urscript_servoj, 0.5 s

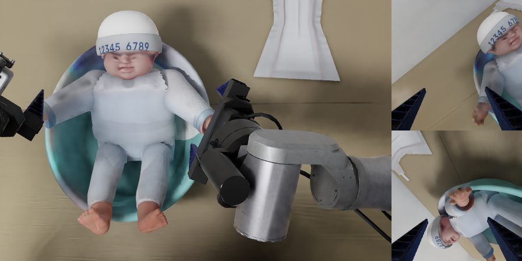R joints -57 -33 52 -124 -31 96 106, 390 -6 211, 49 13 -86, -80 46 -38, 103. L joints -6 50 11 -120 52 61 113, 475 310 260, 77 -25 -59, -53 -77 -35, 103. Camera 181 30 1032, 23 -2 -97, -7 -100 0
servoj([-0.9911, -0.5701, 0.9033, -2.1662, -0.5423, 1.6828, 1.8563]) # right
rq_move(0) # right
servoj([-0.1097, 0.8702, 0.1921, -2.1005, 0.9083, 1.0713, 1.9708]) # left
rq_move(0) # left

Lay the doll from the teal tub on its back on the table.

servoj([-0.1477, 1.0362, 0.0975, -2.1581, 0.9833, 1.2146, 2.1172]) # left
